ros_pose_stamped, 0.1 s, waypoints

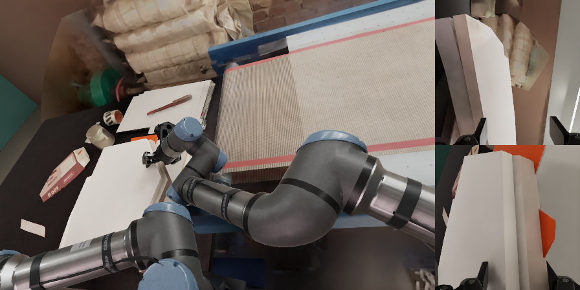R 401 661 213, -7 79 -60, 47 -51 -72, 59. L 19 968 150, 99 2 12, -12 7 99, 68. Camera -7 5 899, 53 44 -73, 26 -90 -35
right_pose: {position: {x: 0.4015, y: 0.6607, z: 0.2127}, orientation: {x: -0.865, y: -0.230, z: -0.077, w: 0.439}}
right_gripper: {position: 0.0591}
left_pose: {position: {x: 0.0192, y: 0.9678, z: 0.1495}, orientation: {x: 0.447, y: 0.492, z: 0.513, w: 0.543}}
left_gripper: {position: 0.0684}

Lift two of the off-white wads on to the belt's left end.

right_pose: {position: {x: 0.4012, y: 0.6607, z: 0.2123}, orientation: {x: -0.865, y: -0.232, z: -0.078, w: 0.438}}
right_gripper: {position: 0.0183}
left_pose: {position: {x: 0.0325, y: 0.9766, z: 0.1448}, orientation: {x: 0.451, y: 0.489, z: 0.511, w: 0.545}}
left_gripper: {position: 0.0690}
